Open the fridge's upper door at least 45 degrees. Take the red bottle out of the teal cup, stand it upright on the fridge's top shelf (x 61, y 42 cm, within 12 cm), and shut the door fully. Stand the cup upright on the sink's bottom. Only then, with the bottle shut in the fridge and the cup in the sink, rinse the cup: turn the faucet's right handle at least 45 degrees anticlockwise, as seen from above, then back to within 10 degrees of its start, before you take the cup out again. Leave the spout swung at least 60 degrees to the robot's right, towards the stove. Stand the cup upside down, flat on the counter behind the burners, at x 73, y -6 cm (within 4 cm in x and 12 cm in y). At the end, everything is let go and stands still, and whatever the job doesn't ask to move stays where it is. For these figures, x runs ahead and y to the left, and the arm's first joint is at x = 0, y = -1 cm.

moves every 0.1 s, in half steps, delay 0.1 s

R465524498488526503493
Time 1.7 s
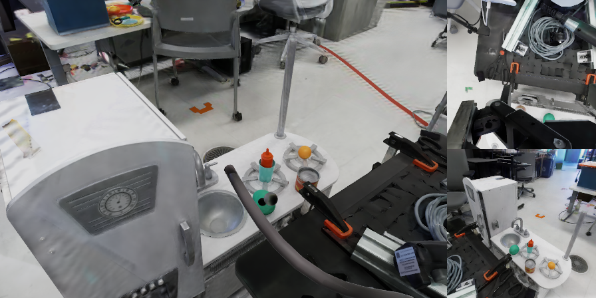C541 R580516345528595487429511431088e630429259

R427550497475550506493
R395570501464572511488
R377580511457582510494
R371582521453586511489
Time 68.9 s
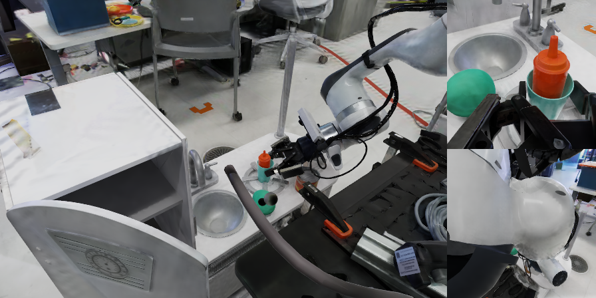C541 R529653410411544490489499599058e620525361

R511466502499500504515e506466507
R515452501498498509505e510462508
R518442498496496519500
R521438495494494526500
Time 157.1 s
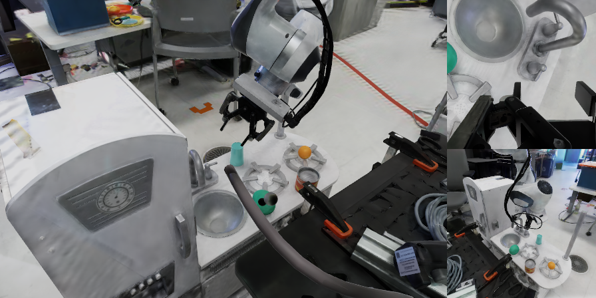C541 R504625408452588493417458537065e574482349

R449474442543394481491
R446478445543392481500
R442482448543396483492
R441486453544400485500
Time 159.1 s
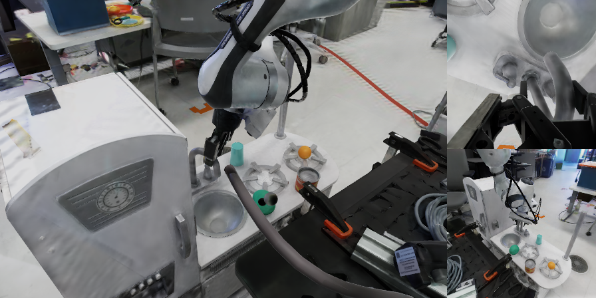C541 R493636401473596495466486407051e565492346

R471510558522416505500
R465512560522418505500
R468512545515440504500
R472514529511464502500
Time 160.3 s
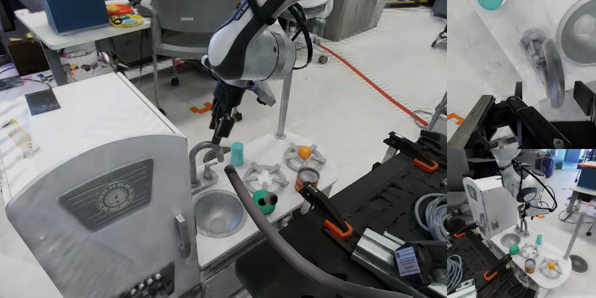C541 R494624413471596496513500401063e573487350

R554400458499492496524
R538436460499492496515
R521470468499492496505
R506490476499494496500
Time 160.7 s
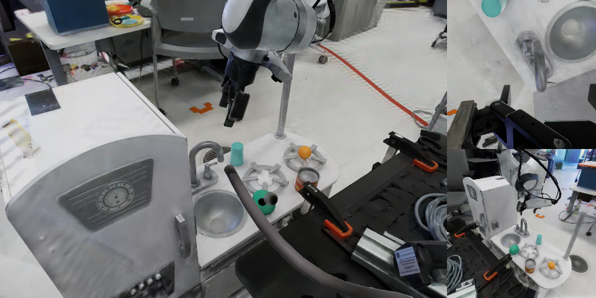C541 R501610410471596496514500401088e579473348

R498496484500494498500
R496494491
R495492497
R496490501
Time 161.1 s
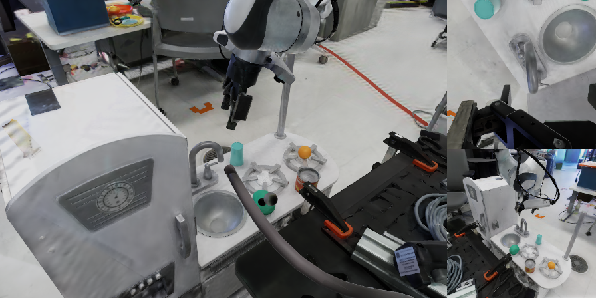C541 R501610407472596495515499401088e579471347

R499492502
hold
hold
R503502497
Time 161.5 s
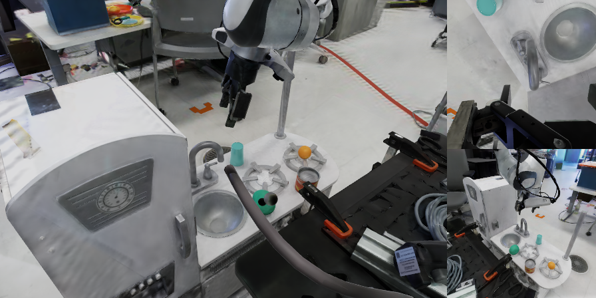C541 R501608408472596495516500401088e579471347

R504504499
hold
hold
hold
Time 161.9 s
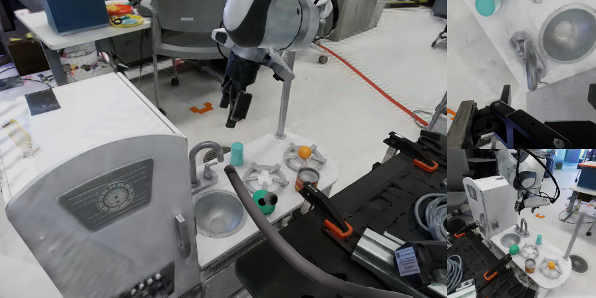C541 R501609407472596495517499401088e579471347

hold
hold
hold
hold
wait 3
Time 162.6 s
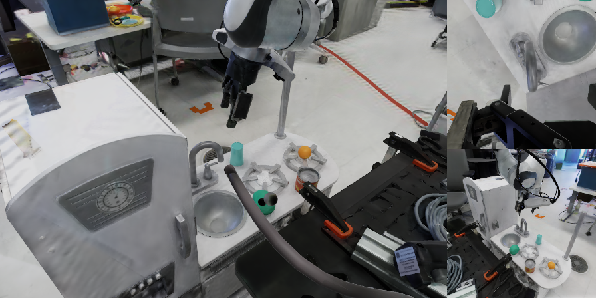C541 R501609407473596495517499401088e579471347

hold
hold
hold
hold
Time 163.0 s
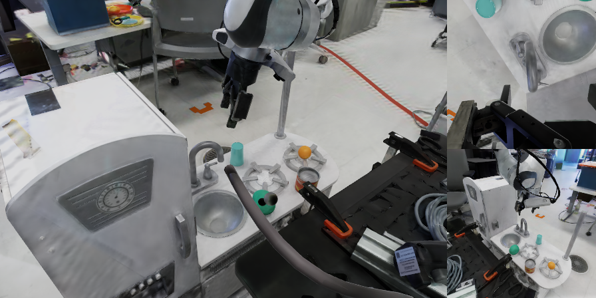C541 R501609407473596495517499401088e579471347

done
